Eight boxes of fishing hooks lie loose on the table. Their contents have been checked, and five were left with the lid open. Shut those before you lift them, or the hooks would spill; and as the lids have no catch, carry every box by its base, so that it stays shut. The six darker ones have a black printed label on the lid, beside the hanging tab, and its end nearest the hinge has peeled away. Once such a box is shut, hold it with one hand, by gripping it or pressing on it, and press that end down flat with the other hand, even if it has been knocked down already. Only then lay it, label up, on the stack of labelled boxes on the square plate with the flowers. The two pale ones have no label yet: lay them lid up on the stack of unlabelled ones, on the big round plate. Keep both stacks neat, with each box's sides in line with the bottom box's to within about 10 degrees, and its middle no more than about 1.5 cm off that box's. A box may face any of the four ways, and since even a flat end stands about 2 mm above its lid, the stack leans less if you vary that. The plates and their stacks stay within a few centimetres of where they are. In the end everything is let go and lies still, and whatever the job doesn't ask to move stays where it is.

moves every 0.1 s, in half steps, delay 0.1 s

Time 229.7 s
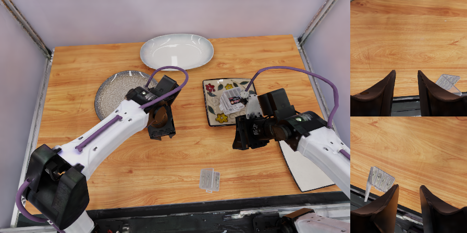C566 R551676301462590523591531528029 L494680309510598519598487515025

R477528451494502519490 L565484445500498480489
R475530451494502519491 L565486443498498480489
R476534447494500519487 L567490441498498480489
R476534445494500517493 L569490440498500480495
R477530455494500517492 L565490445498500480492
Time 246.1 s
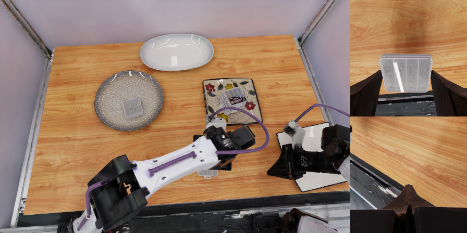C566 R576683282439577521579556526000 L527688290500596527600501494066

L433448539
L433450539500496498490
L431446542502496496490
L422444549502494496490
L436444545505496494490
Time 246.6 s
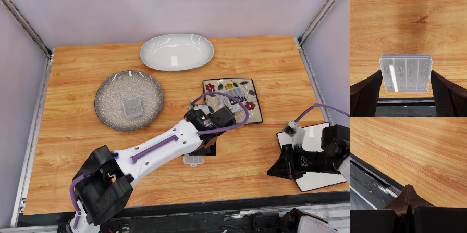C566 R576683282439577521579556526000 L513685300496597525600504501066

L434446547505496494490
L433450543502496496490
L426450552502494496490
L437452543503494494490
L432450545505496494490
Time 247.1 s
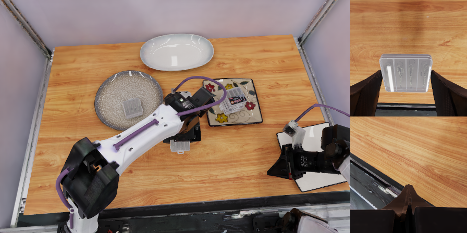C566 R576683282439577521579556526000 L503684309495597524600504507066

L435448543505496494490
L428448550505496494490
L439450543504496496490
L436450547506496497490
L440450549507496495490
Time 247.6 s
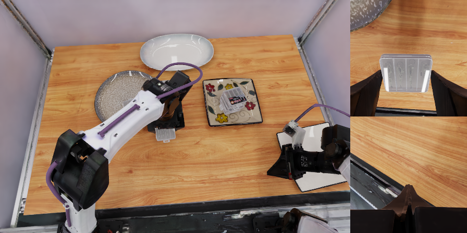C566 R576683282439577521579556526000 L490683318493597522599505513066

L437450557507496495490
L428452566507494495490
L424458568506492497490
L442470552
L444482546500498500490
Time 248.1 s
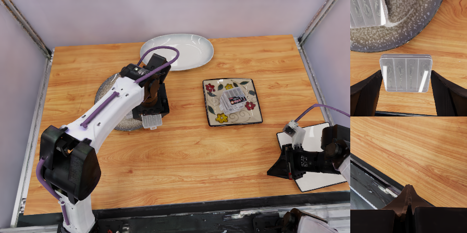C566 R576683282439577521579556526000 L478679329493597525598502519066

L442486546498498500490
L440484549500496500490
L434484553500494498490
L440484547500494498490
L449486542500496498490
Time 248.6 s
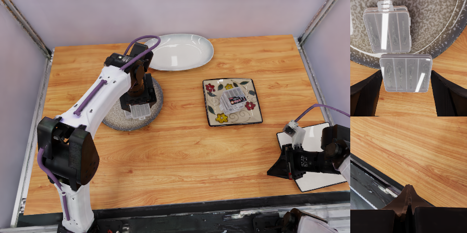C566 R576683282439577521579556526000 L468680338491597523597503524066

L456490535500496500490
L460492530500496500490
L467494524
L473494521
L480488516
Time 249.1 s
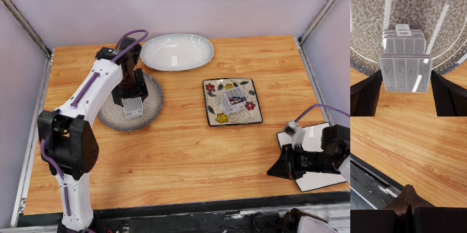C566 R576683282439577521579556526000 L461683344490597521596504528066

L488484513
L492478513506500497490
L494476513506500497490
L494476513506500497490
L494476513506500497490
L495478511506500499490
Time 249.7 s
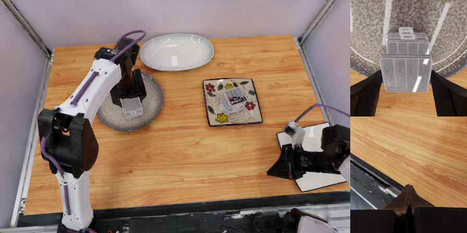C566 R576683282439577521579556526000 L459684344490597521596504528066

L495482507
L498488502
L500492498
L500502498
L500510498
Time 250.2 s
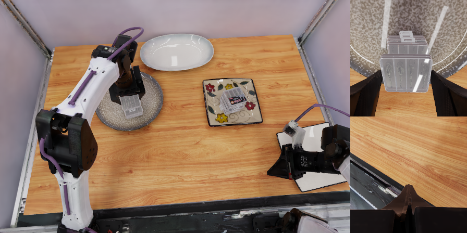C566 R576683282439577521579556526000 L459683346490597522596503528066

L500518498
L500524498
L500524498
L500526498
L500526500
L500526498
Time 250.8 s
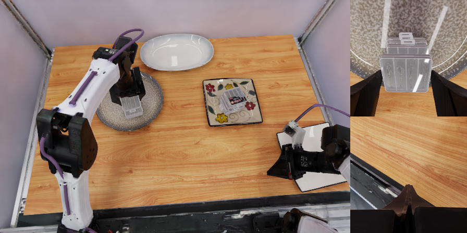C566 R576683282439577521579556526000 L459684346491597523596503528066

L500526496
L500526498
L500526498
L500524498
L500520498
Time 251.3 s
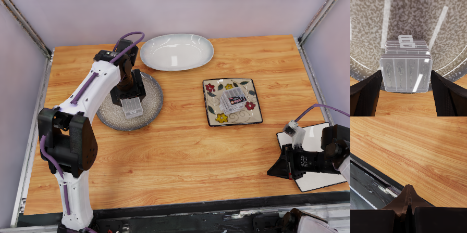C566 R576683282439577521579556526000 L459687346491597523596503528066

L500518496
L498516496
L498516496
L499514494
L500508498
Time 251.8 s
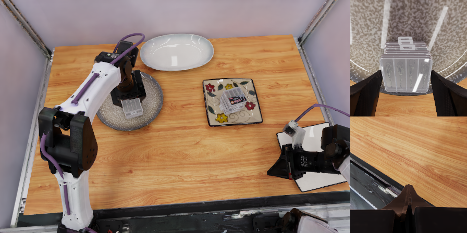C566 R576683282439577521579556526000 L459689346491597523596503528066

hold
hold
hold
hold
hold
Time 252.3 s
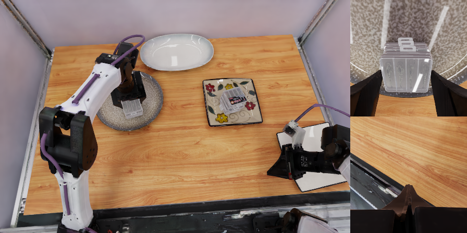C566 R576683282439577521579556526000 L459690346491597523596503528066

L500504500
L500510500
L500510500500498500522
L500508498500498500522
L500506498500500500520
L500504498
L500504498
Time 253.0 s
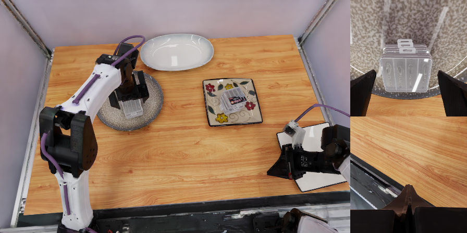C566 R576683282439577521579556526000 L459691346491597523596503528086

hold
hold
R503474490500500500540 L500484502502498498500
R504448482500500500540 L501466506506498499500
R506430479502500500540 L501440506508500497500
R510418481506500499540 L502412504508500497500
